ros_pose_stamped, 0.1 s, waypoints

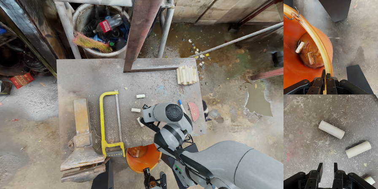R 408 -188 61, 0 0 -100, 80 60 0, 27. L 22 -42 -87, 13 -3 -99, -95 28 -13, 5. Camera 493 33 876, 4 -26 -97, -36 -91 22
right_pose: {position: {x: 0.4078, y: -0.1876, z: 0.0606}, orientation: {x: 0.450, y: 0.893, z: 0.000, w: 0.003}}
right_gripper: {position: 0.0266}
left_pose: {position: {x: 0.0224, y: -0.0416, z: -0.0869}, orientation: {x: -0.599, y: 0.798, z: -0.052, w: 0.043}}
left_gripper: {position: 0.0053}

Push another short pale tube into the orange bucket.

right_pose: {position: {x: 0.4092, y: -0.1861, z: 0.0577}, orientation: {x: 0.451, y: 0.892, z: 0.000, w: 0.002}}
right_gripper: {position: 0.0264}
left_pose: {position: {x: 0.0219, y: -0.0410, z: -0.0869}, orientation: {x: -0.603, y: 0.795, z: -0.052, w: 0.041}}
left_gripper: {position: 0.0000}
